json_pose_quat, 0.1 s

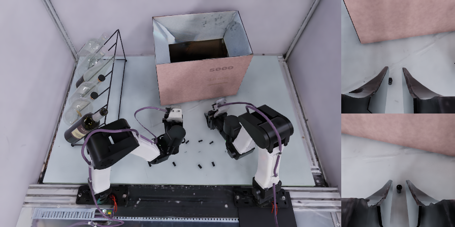R 364 -127 35, 88 43 -19, 44 -90 -1, 20. L 320 20 77, 98 -7 -17, -6 -100 5, 19. Camera -183 9 954, 51 3 -86, 2 -100 -3
{"right": {"position": [0.364, -0.127, 0.035], "rotation": [0.145, -0.753, -0.171, -0.618], "gripper": 0.020}, "left": {"position": [0.320, 0.020, 0.077], "rotation": [0.039, 0.765, -0.008, 0.643], "gripper": 0.019}}

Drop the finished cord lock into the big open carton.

{"right": {"position": [0.356, -0.130, 0.034], "rotation": [0.142, -0.764, -0.174, -0.604]}, "left": {"position": [0.308, 0.030, 0.063], "rotation": [0.080, 0.809, -0.111, 0.572], "gripper": 0.020}}
